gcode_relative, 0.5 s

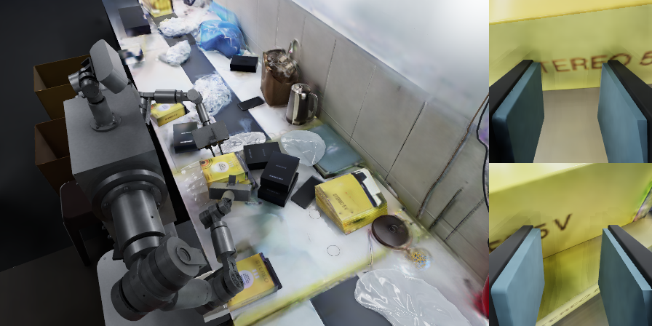R 357 89 88, 41 70 -59, 87 -50 0, 25. L 361 264 84, 2 -77 -64, -98 10 -15, 25. Camera 57 -671 1106, 28 61 -74, 91 -42 -1

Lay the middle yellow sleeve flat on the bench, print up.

T1 G91 G1 X8.3 Y-42.6 Z27.1 A0.5 B-0.1 C0.5 S24.7
T2 G91 G1 X1.1 Y-42.7 Z25.5 A0.3 B-0.4 C3.4 S24.0
